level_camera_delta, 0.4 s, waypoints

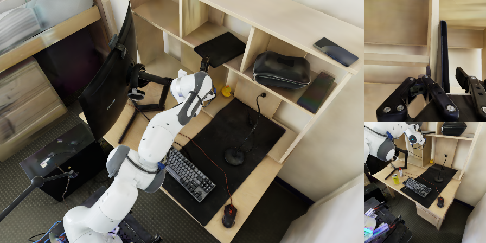R 126 873 947, 28 0 96, -3 -100 1, 49. Camera 1368, 0 83 55, 100 0 0

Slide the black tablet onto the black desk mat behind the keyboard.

R507498510501500502501
